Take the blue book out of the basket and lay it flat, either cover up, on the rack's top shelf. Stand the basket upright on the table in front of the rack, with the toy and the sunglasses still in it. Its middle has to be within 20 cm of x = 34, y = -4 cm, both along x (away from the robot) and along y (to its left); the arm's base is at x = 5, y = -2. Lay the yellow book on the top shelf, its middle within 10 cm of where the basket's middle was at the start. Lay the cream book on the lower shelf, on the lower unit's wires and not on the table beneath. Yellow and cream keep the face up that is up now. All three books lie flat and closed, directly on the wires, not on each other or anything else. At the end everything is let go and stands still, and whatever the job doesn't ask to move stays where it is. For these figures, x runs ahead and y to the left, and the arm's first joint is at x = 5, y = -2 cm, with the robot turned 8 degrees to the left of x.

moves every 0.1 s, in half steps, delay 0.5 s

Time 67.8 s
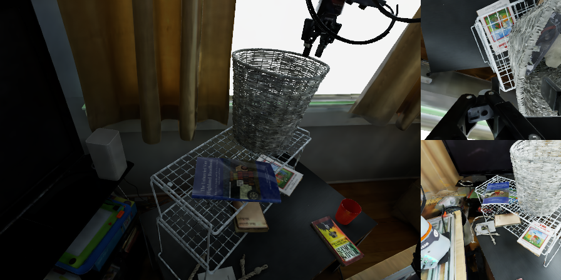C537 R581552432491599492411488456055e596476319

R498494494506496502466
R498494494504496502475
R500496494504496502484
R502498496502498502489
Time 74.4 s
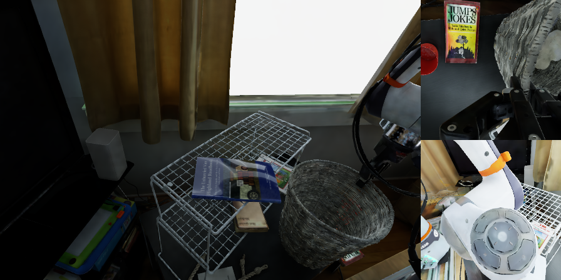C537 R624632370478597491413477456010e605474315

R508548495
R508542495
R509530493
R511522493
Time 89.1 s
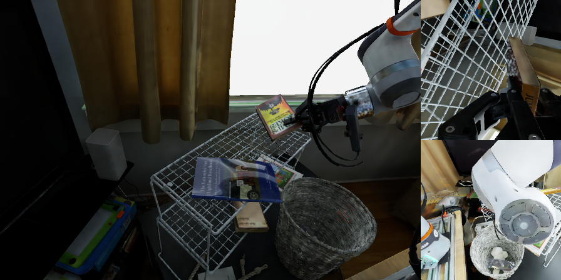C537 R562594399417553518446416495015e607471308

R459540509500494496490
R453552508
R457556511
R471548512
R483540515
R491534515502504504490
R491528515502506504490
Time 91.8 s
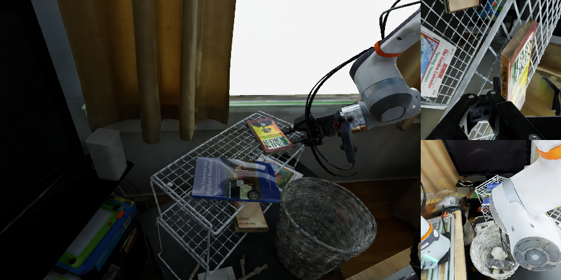C537 R571609405418554519444418493060e614477321

R512476477490496497500
R500492472490496499500
R500496472490496499500
R500496474490496499500
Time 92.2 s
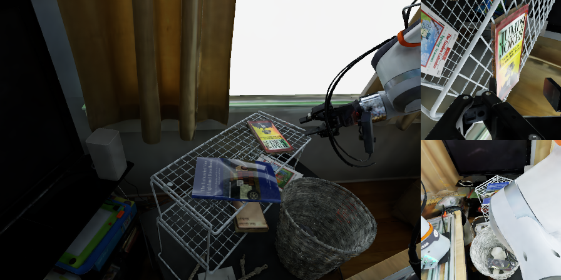C537 R583598409417553520445417492060e617476318

R502496478492498499500
R503496484
R503494488
R503496492
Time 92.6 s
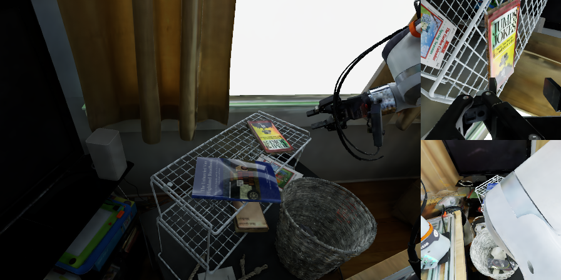C537 R585595409417553519445417492060e616475315

R500498494
hold
hold
hold
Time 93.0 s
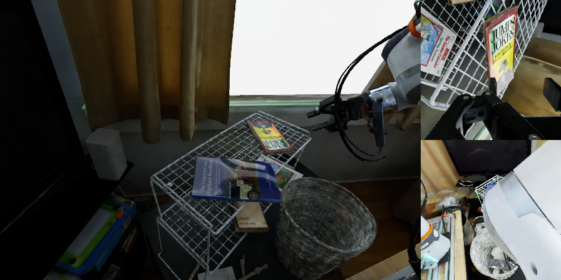C537 R585595407417554517445417494060e616474315

hold
R500502504
R500502504
R500502504
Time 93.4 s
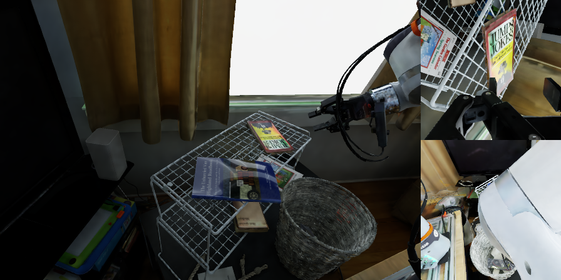C537 R585595405417554517445417495060e616474314

R500502504
R500502504
R500502504
R500502504
R500502504
R502502504
R502502504
R502502504
R502502504
R500502504
R500502504
R500502504
R500502504
R500502504
R500502504
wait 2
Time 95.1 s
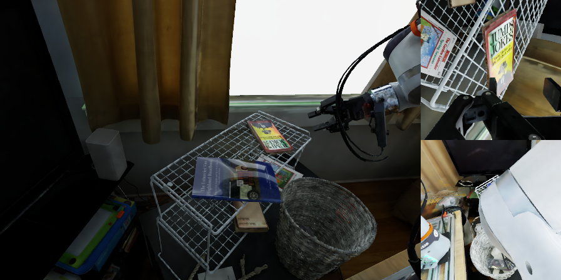C537 R585595406417554516445417495060e616474314

done
